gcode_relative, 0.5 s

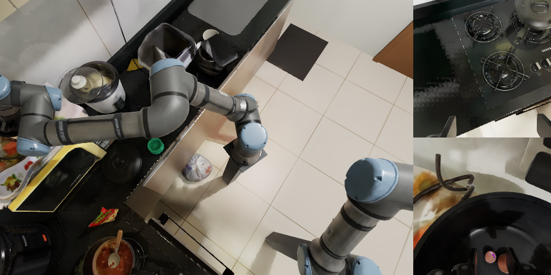R 747 -864 301, 40 -34 -85, -65 -76 0, 35. L 374 354 403, 46 -4 -89, -1 -100 5, 88. Camera 335 -164 1072, -19 -27 -94, -82 57 0

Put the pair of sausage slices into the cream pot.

T1 G91 G1 X-85.8 Y58.4 Z46.5 A-0.1 B0.0 C-0.6 S36.2
